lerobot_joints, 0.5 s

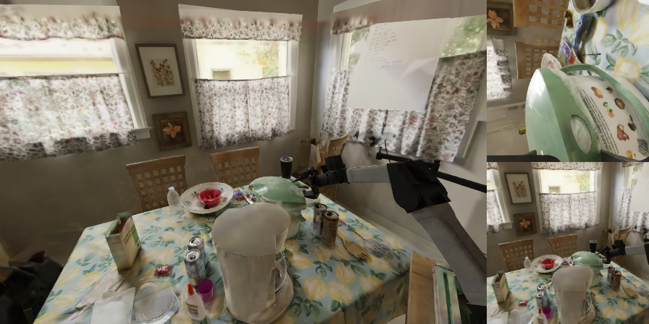R joints -37 142 115 -6 -37 68, 575 -267 208, 90 8 -43, -43 -6 -90, 74. Camera 235 469 662, 63 -69 -36, -75 -65 -7
{"j1.pos": -37.2, "j2.pos": 142.0, "j3.pos": 115.3, "j4.pos": -6.4, "j5.pos": -37.3, "j6.pos": 67.5, "grip.pos": 100}

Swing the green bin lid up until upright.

{"j1.pos": -37.4, "j2.pos": 142.2, "j3.pos": 115.3, "j4.pos": -6.3, "j5.pos": -36.3, "j6.pos": 68.1, "grip.pos": 100}
